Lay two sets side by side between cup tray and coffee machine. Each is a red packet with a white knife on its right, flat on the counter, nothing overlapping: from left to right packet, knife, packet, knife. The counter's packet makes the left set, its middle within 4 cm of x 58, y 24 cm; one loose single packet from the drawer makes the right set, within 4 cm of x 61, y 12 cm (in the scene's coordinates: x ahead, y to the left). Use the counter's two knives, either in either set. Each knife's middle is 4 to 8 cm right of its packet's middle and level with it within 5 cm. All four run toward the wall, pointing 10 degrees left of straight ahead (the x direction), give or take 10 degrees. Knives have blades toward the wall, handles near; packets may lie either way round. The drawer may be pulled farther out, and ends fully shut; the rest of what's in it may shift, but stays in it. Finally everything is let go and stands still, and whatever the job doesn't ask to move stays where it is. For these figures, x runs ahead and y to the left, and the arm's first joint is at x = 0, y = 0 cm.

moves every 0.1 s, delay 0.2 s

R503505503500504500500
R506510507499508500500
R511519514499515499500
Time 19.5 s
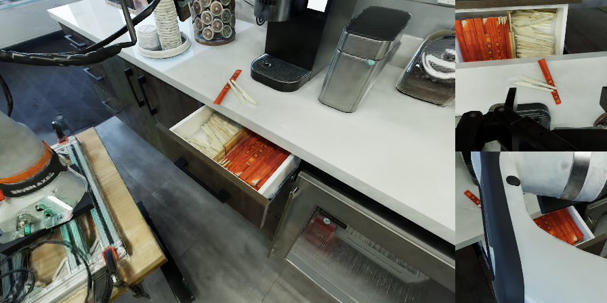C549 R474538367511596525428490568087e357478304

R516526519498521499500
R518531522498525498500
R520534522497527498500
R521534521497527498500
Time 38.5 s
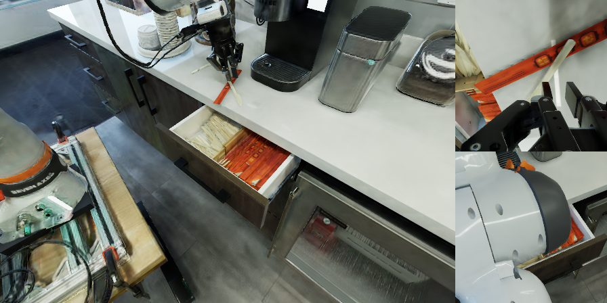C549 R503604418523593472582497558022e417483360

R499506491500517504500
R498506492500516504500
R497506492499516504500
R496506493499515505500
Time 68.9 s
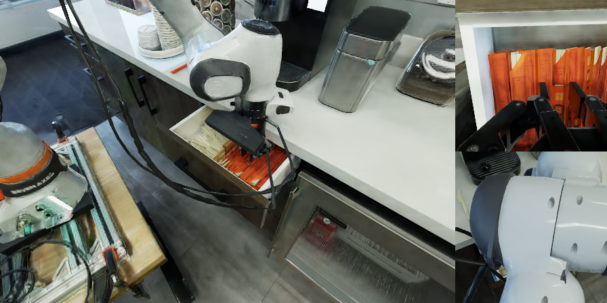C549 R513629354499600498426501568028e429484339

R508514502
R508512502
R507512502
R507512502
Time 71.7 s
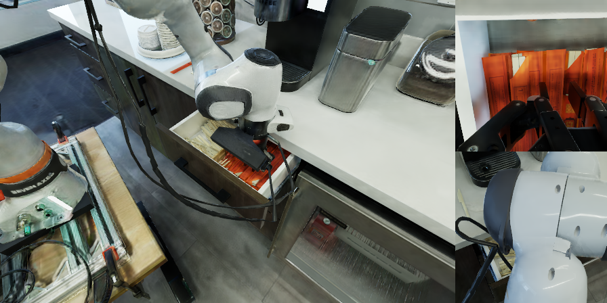C549 R515640354500600500426500567028e437490340

R502508500
R502508500
R501508501
R501507501
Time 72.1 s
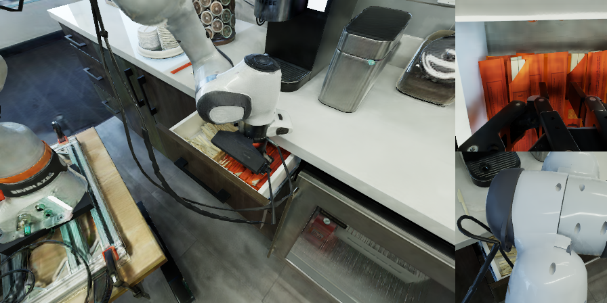C549 R516643354500600500426500567028e439492341

R501507501
R501505501
R501505501
R501504501
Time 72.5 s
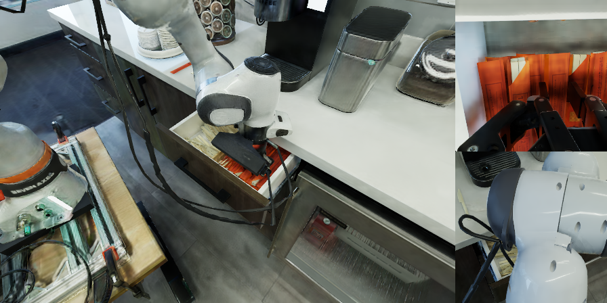C549 R516644354500600500426500567028e439492341

R501504501
R501504501
R501504501
R501504501
R501503501
R501502501
hold
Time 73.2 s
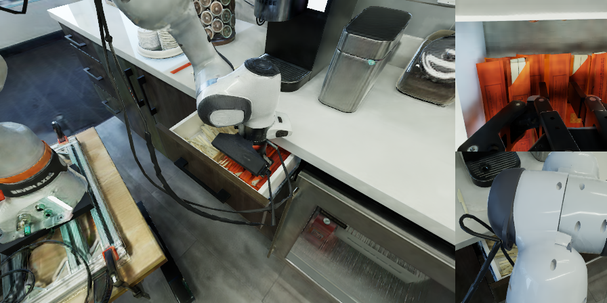C549 R516645354500600500426500567028e440493341

hold
hold
R501499501500500500471
R501499500500500500471
R500499500500500500474
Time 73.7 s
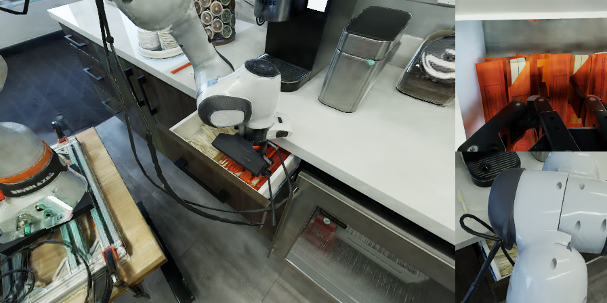C549 R516645354500600500426500567023e440493341

R498500499499500501480
R498494499499500501480
R498489499499500501480
R498480499497500503490
R498471499494500506490
R497472498494500506490
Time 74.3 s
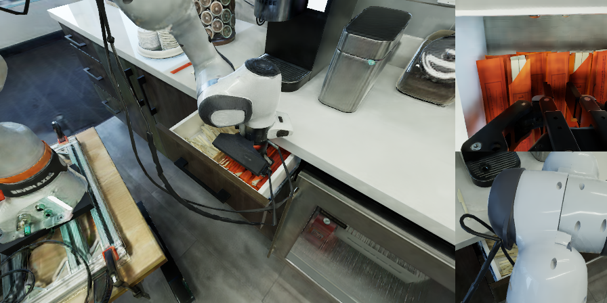C549 R516644355500600500426500567020e440493341

R497476497494501504490
R495483494495501502490
R493487491495502502490
R492489490495502502490
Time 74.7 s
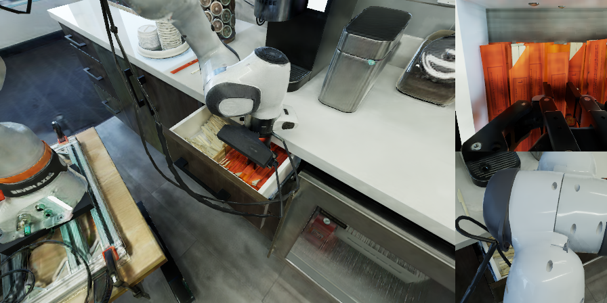C549 R518640357497600499425499566020e438492342

R492489491496502502490
R494489494497502501490
R495491497
R495494498
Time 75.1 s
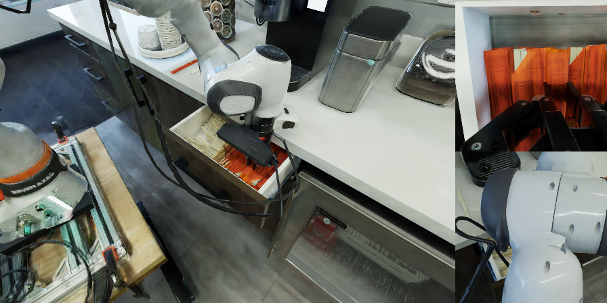C549 R517639355495600496426499567020e438491343

R495498499
R495501499
R497502499
hold
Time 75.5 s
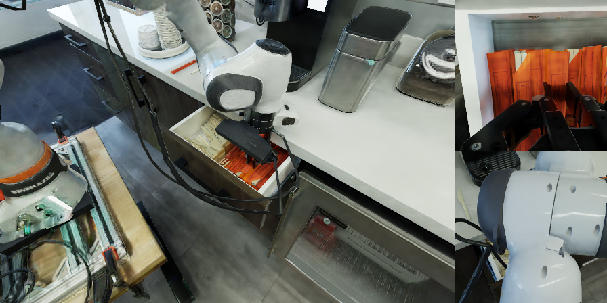C549 R516637354495600495426500568020e436490343

hold
R502500501
R502500501
R502500501
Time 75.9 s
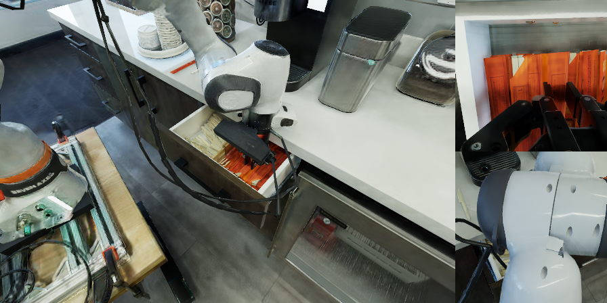C549 R515637354495600495426500568020e436490343

R502500501
R502500501
R502501501
hold
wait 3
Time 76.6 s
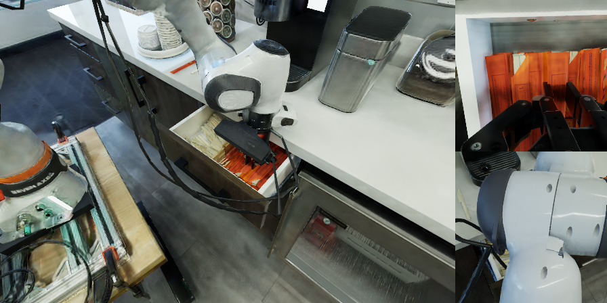C549 R516637354495600495426500568020e436490343

R500494500497499503490
R500487501494499506490
R500473501488500511490
R502460501484501515490
R500455498482501517490
R497455495481501517490
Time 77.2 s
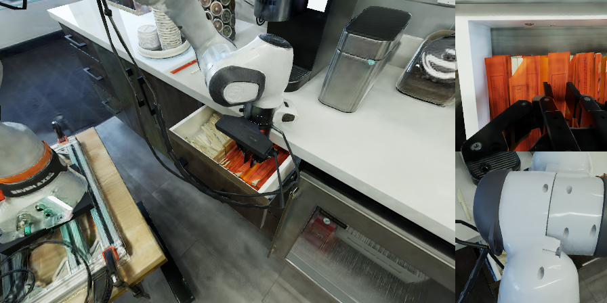C549 R514631354486598484425500566020e435489345

R487464488486501512490
R478472483491502507490
R468480477495502504490
R460482474497501503490
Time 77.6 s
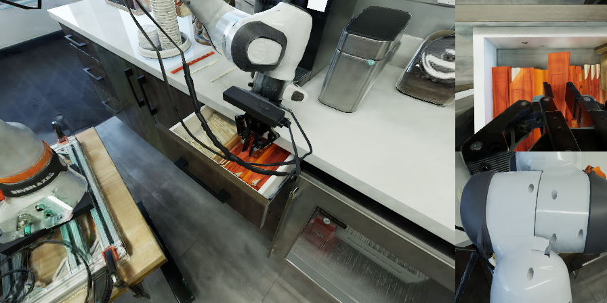C549 R511621352476593472425500566020e432487347

R453482473
R450482475
R450483477
R452484477
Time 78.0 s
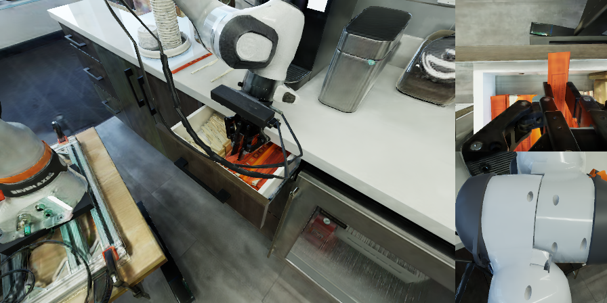C549 R501617345473592470426500567020e426483344

R453484478
R453484479
R453482485502501497490
R454480491503501496490
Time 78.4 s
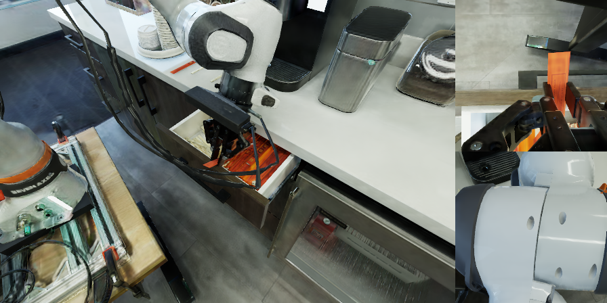C549 R488614339472591470425499567020e416477339

R457476502507501492490
R459472511511501489490
R463470521513501486490
R465470529515501485490
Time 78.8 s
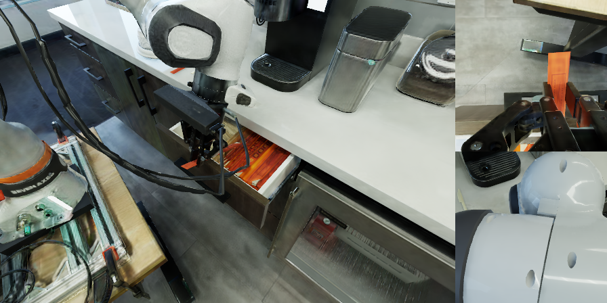C549 R477609337476593474425499567020e402472333

R469472538517501485490
R472474543518501485490
R478478547514502488490
R481481548510502492490
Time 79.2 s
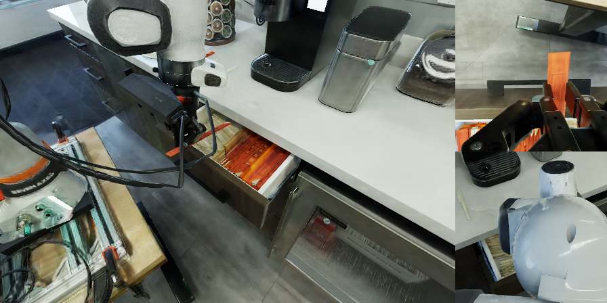C549 R468602347491599489425501566020e381469324

R487486550506502495490
R493490552504502497490
R498494552503502498490
R502497552503502499490
